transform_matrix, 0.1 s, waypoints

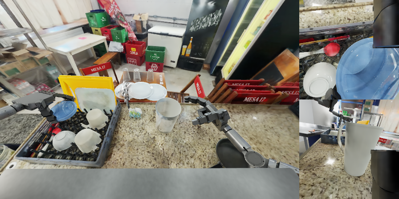R 366 -252 239, -16 94 -31, -72 10 69, 162, tips -101 3 163, -215 -173 119, -194 -198 119, -51 -80 42, -35 -101 41. L 426 608 188, -24 -6 -97, 87 43 -24, 134, tips -103 11 160, -189 171 120, -159 188 130, -47 84 40, -28 103 41. Base. Camera 35 1 744, 68 -1 -73, 0 -100 1
right matrix: -0.677 -0.718 -0.161 0.366 -0.332 0.103 0.937 -0.252 -0.657 0.688 -0.308 0.239; gripper: 0.162; thumb: -0.101 0.003 0.163; index: -0.215 -0.173 0.119; middle: -0.194 -0.198 0.119; ring: -0.051 -0.080 0.042; little: -0.035 -0.101 0.041
left matrix: -0.428 0.871 -0.242 0.426 0.902 0.427 -0.058 0.608 0.053 -0.243 -0.969 0.188; gripper: 0.134; thumb: -0.103 0.011 0.160; index: -0.189 0.171 0.120; middle: -0.159 0.188 0.130; ring: -0.047 0.084 0.040; little: -0.028 0.103 0.041
base: 0.000 0.000 0.000

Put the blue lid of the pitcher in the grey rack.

right matrix: -0.677 -0.716 -0.168 0.366 -0.336 0.099 0.937 -0.253 -0.654 0.691 -0.308 0.238; index: -0.215 -0.173 0.118; ring: -0.052 -0.080 0.041; little: -0.035 -0.102 0.041
left matrix: -0.428 0.871 -0.242 0.424 0.902 0.427 -0.058 0.611 0.052 -0.243 -0.969 0.174; gripper: 0.125; middle: -0.159 0.188 0.129; ring: -0.047 0.084 0.039; little: -0.029 0.104 0.040
